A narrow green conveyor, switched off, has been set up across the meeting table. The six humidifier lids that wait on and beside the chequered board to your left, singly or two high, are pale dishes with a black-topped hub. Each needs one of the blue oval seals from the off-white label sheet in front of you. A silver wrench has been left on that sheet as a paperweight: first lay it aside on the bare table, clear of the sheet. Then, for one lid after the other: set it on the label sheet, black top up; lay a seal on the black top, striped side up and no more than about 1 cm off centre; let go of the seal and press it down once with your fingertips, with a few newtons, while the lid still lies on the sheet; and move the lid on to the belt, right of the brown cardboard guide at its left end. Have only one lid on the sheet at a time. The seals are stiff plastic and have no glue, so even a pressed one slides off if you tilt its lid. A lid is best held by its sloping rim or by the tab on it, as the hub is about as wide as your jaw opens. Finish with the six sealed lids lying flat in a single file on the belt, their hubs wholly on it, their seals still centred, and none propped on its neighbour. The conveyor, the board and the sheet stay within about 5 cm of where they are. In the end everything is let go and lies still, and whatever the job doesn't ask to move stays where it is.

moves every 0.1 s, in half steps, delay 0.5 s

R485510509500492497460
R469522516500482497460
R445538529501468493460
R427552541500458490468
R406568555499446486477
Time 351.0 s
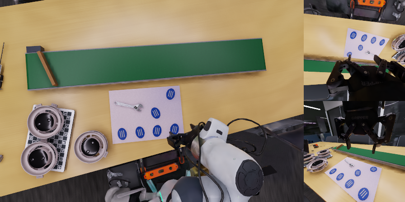C584 R543668234484597518406491468087e562580105

R393578567497438485487
R381586578497430485500
R375592586497426482500
R371596591497424482500
R368596594497422482500
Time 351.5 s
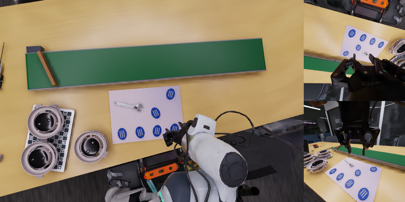C584 R534675236485598515413494452047e561577114

R375594592496426483500
R382590589497430485500
R401586582499438486500
R415584575500442487500
R440578560502454488500
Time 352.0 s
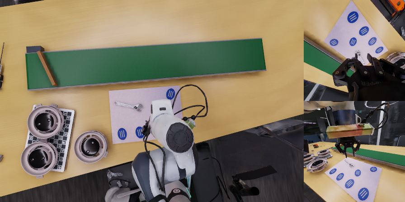C584 R513689245490599509439501421044e555572138

R459574547502464491500
R478562533502476494500
R488548527503484497500
R494528523504490498500
R495510519504494498500
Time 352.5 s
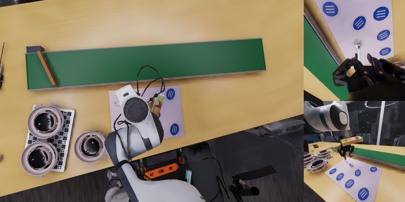C584 R494705255496600503475502403044e541576164

R496498517504494498500
R496494517504496501500
R496494515
R497494513
R498496512
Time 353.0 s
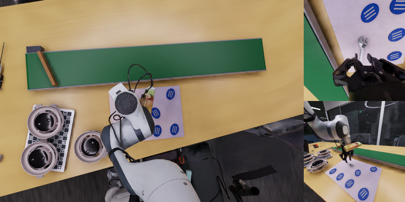C584 R491717258499600502486502401044e535580173

R499498507
R501500506
hold
hold
hold
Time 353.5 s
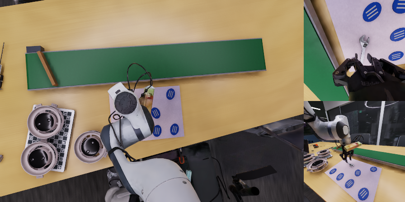C584 R490716260498600503487503401044e535581174

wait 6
R501506498498506499500
R503512497496514499500
R503510497496514499500
R502514494496512499500
R502514491496510499500
R501512493496510499500
R502512491496508499500
R502514491496508499500
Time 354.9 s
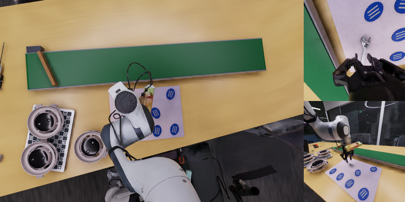C584 R490717261499600503487503401044e534581175

R499512492496508499500
R500512490496508499500
R500514490496508499500
R499510492496508499500
R500512490496508499500
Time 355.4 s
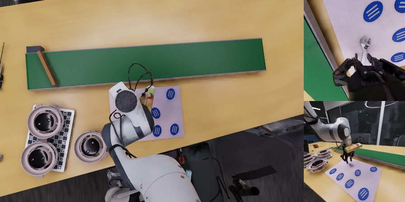C584 R491720260499600502485502401044e534582176

R502514488496508499500
R502516488496508499500
R503522487494508498500
R504526483493508496500
R500500500500500500500
